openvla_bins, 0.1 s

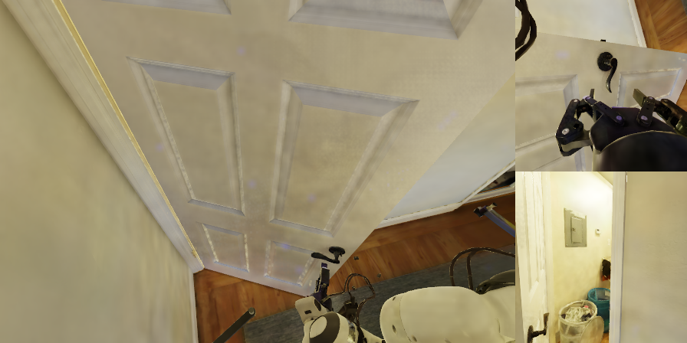R 236 376 902, 25 -43 87, -10 88 46, 88. Camera 1101, 0 -62 -79

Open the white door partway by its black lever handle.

128 128 128 128 128 128 255
